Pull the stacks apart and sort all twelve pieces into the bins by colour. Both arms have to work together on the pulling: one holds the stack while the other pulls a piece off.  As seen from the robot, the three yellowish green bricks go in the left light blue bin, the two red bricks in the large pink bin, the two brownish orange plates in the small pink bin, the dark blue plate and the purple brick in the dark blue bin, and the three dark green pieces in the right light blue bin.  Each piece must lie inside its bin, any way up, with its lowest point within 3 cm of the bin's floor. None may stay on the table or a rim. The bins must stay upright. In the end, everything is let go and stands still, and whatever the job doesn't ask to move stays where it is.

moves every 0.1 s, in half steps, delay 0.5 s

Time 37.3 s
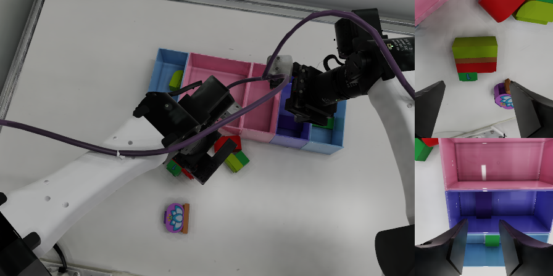C575 R554660306452587507518502598043 L496670281513599510575497434088

hold
hold
hold
L507506507502500498500
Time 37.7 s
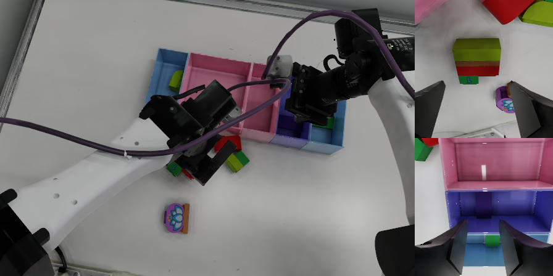C575 R554660306452587507518502598043 L496672281510599511575500434088

L514514512505500495500
L517534516505500493500
L516552514503500495500
L509558507
L502556502498500500500
L500538498
L500524498498500500500
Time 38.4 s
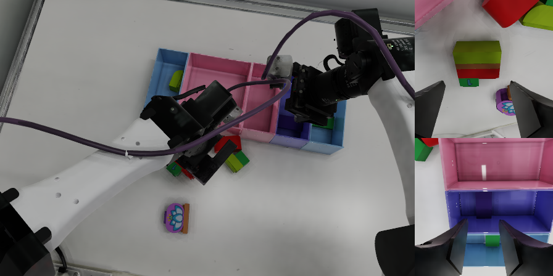C575 R554660306452587507518502598043 L497674282511599512575500434088

L502510500
L502504502
hold
hold
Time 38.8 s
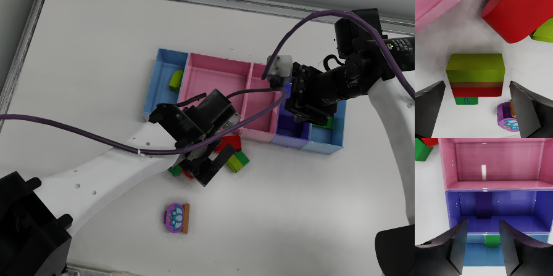C575 R554660306452587507518502598043 L496683281510599511575500434088

hold
hold
L502500502500500498460
L502500502500500498460
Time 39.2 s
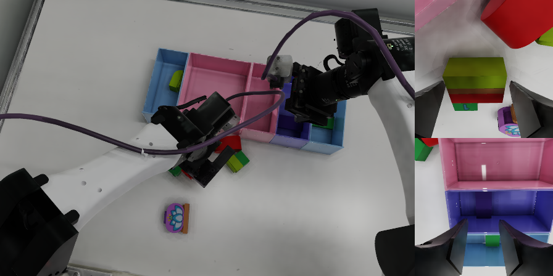C575 R554660306452587507518502598043 L496684281510599511575500434088

L502500502500500498460
L502500500500500500460
L500500500500500500460
L500500500500500500460
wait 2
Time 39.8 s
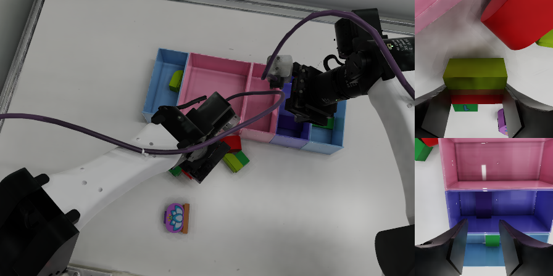C575 R554660306452587507518502598043 L496684281510599511575500434063

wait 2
L493490491496500503490
L485480482493498507490
L496448485492488499490
L506418487491478493490
R482492491489526506500 L527398494488450476490
R465482481478554512500 L546388499486424460490
R428462457461586522500 L550396498477400447490
R396442433448606532500 L549404504471384442490
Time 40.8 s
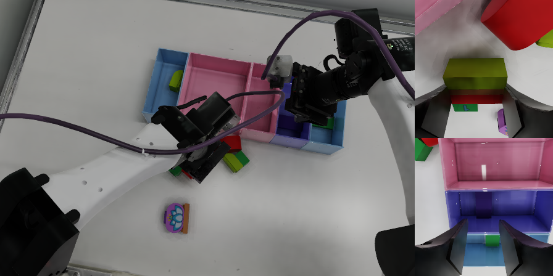C575 R554660306452587507518502598043 L495684280508599509576500435063

R373412417441616538510 L544412509462378439490
R359390415440620544510 L540422508456380440490
R359386415436616547514 L535422507448384441490
R363398412433612549508 L534414513446386440490
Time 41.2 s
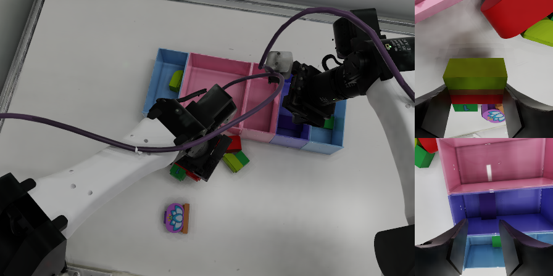C575 R551661304451587507535512593043 L499675279516598506590488458063

R374416421436594545507 L532404521444390440490
R381428428444580541500 L524398525442392438490
R401454453465550532500 L512402526444402442490
R421480472481528523500 L502408524447412448490
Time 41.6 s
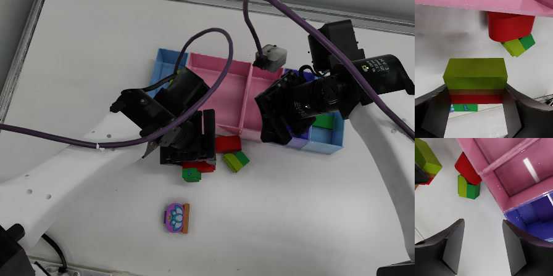C575 R534651290445583510572541556055 L502668280535594505592465518063

R446496492492512515500 L495426517463440459490
R466506501496504511500 L492442511479462471490
R480504503499502508500 L497456505491482479490
R488506502499500506500 L500464500497492484490
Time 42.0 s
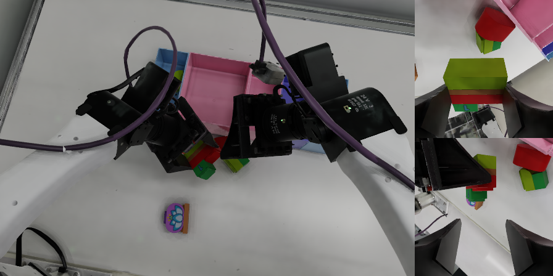C575 R516643277438578511579561510062 L504661282552585505559459570063

R490506502 L504464499500498488490
R490508500 L502466498502500489490
R490508500 L502466498504500489490
R490508500 L502466498504500489490
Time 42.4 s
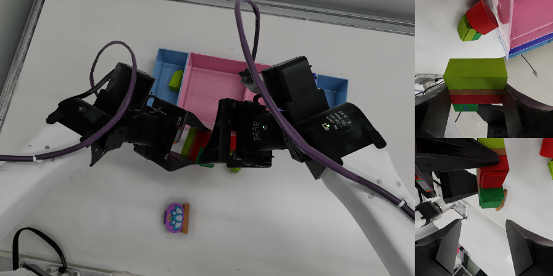C575 R511643276436576511577564503062 L502656284560580508533467588063

R491508497 L502470498505500491490
R493508497 L502480500503500493490
R497506496 L500494500
L500502500
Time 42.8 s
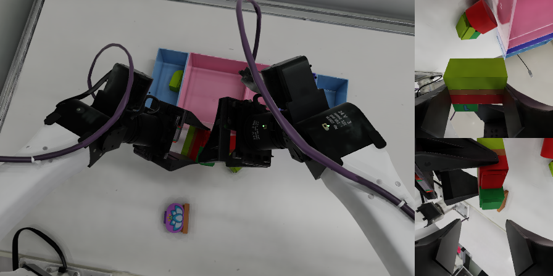C575 R510642276436576512576565502062 L503655284561579508531467589063

L498506500
L500506500
L500504500
hold
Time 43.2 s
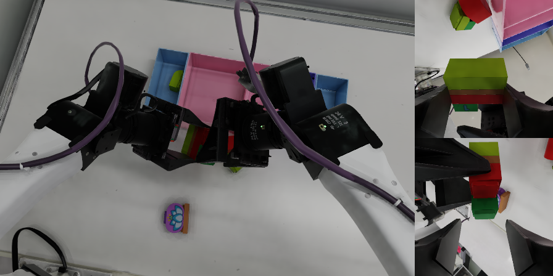C575 R509643276434574511575566503062 L503651284565576509529464589063

hold
hold
R496502503
R493504507500502502500
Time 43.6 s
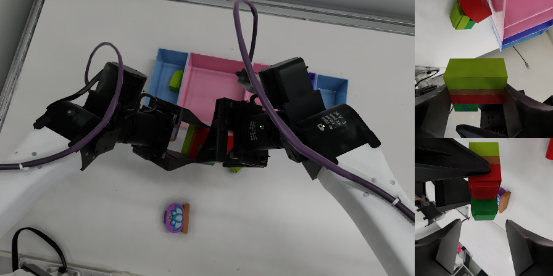C575 R509643276434574511575566503062 L503651284565576509529464589063

R485512510
R480520515498502502500
R482524513496500503492
R485522508496500501492
R491510507498500500494
R493498505
R495494505
R495492507
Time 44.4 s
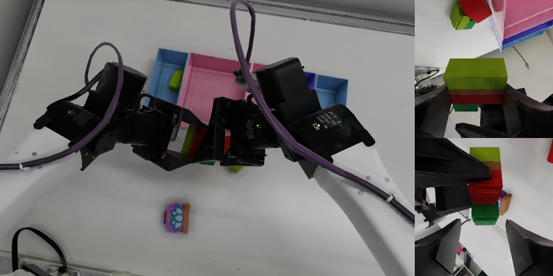C575 R507646277434574510575567502060 L503651284565576509529464589063

R495494507
R497494507
R497492507502500502460
R497492507502500502460
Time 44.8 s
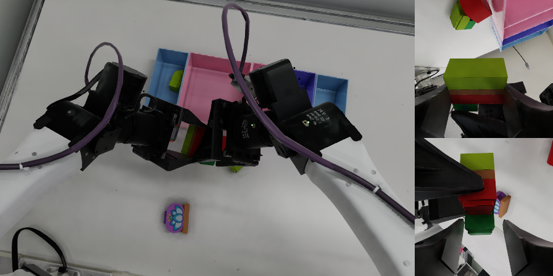C575 R507648277434575509575566501054 L503651284565576509529464589063

R497490507502500502460
R503496506502500500470
R503496506504500499470
R503496506504500499470
R505492503
R508490501
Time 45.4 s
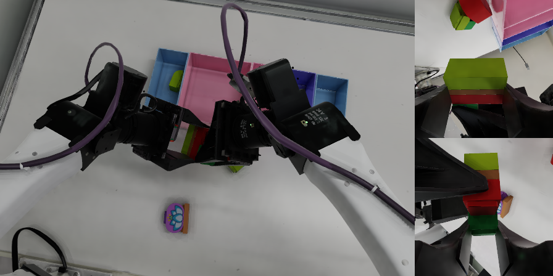C575 R506648277433574508574567500031 L503651284564576509529464589063

R515482494
R520474487
R529464477
R536454470
R539450467
R541450467 L498504502
R536458470 L493510505501498506490
R530466473 L490514504501498508490
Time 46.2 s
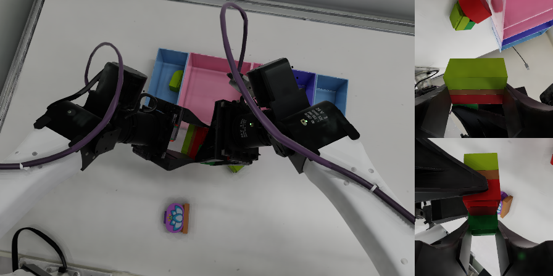C575 R506648277433574508574567501031 L503651284565576509529464589063

R521478476 L496506499
R517492477
R515494477 L502494498
R515494479 L502494498
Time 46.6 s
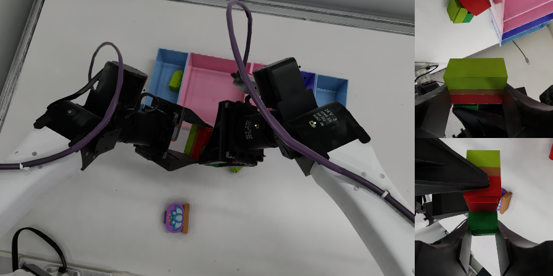C575 R509643276433574509574567502031 L503651284565575509529464589063

R513494482 L502494498
R510494486 L502494498
R505498491 L502494498
R499502496 L502494498
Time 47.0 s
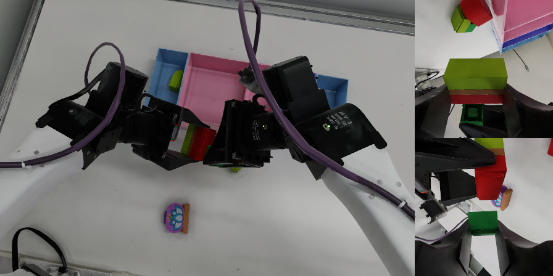C575 R510642275433574510574567502031 L502652284563577509529465589063

R498504498 L502494498
L504494497
L504494497
L502494498
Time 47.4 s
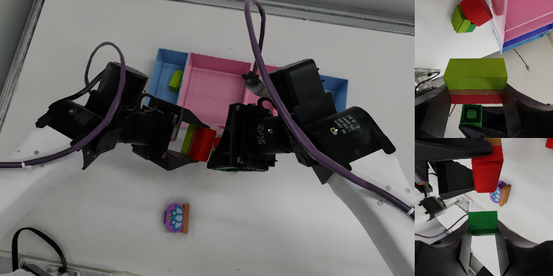C575 R512640273433574509574567502031 L502652284563577509530465589063

L502496498
L502496500
hold
R523514502513482492490
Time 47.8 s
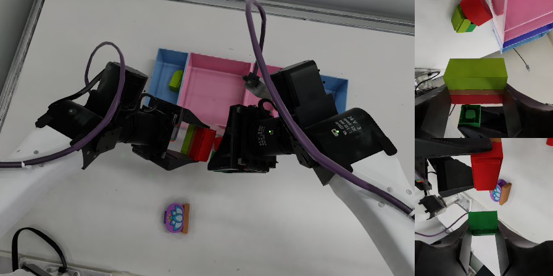C575 R512640273433574509574567502031 L503652284564577509530465589063

R549526504528464483490
R593538522546438470490
R628546542561422462490
R652550563566412455490
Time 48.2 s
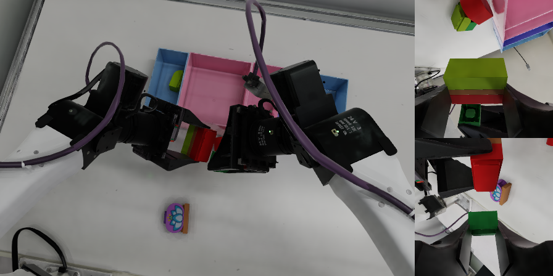C575 R512640273433574509574567502031 L503652284564576509530465589063

R661558572565406451490
R661560570559402450490
R659560568553398451490
R657556568545396454490
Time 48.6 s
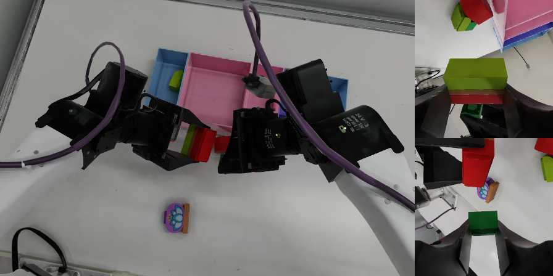C575 R520643274437577508575559528031 L503652284564576509530465589063

R657552570542394457490
R647554574534408460490
R637558573529422465490
R601572563520450475490
